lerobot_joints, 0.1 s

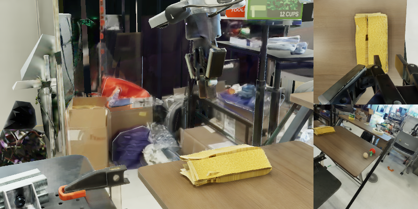R joints 53 46 -26 -89 8 124 29, 588 320 167, -1 -23 -97, 1 97 -23, 29. Camera 212 -397 376, 33 90 -28, 94 -34 0
{"j1.pos": 52.6, "j2.pos": 45.7, "j3.pos": -25.5, "j4.pos": -89.4, "j5.pos": 7.7, "j6.pos": 124.3, "j7.pos": 29.2, "grip.pos": 33}

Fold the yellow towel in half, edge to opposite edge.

{"j1.pos": 52.6, "j2.pos": 46.1, "j3.pos": -25.6, "j4.pos": -88.9, "j5.pos": 7.6, "j6.pos": 124.0, "j7.pos": 29.4, "grip.pos": 34}
